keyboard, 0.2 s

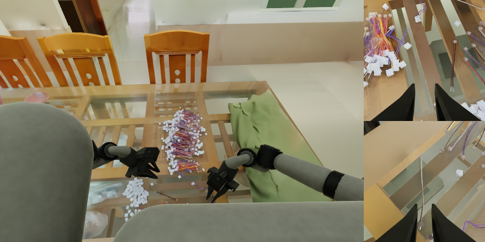R 97 624 229, -47 71 -53, -75 -1 66, 16. L -96 599 307, 68 72 -15, -21 0 -98, 23. Base. Camera 654, 0 73 69, 100 0 0

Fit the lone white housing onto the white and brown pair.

R> x1 L> d19 f2 s14 e8
